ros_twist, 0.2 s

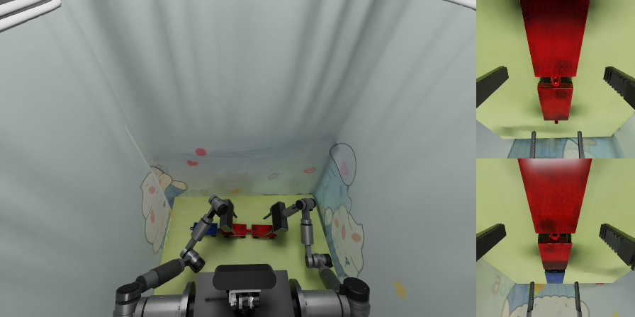R 416 -160 112, 3 47 -88, -100 6 0, 91. L 427 19 117, -2 -34 -94, 100 -7 1, 92. Camera -62 15 1271, 66 -2 -75, -3 -100 0

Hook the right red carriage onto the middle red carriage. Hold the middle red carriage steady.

finished: true
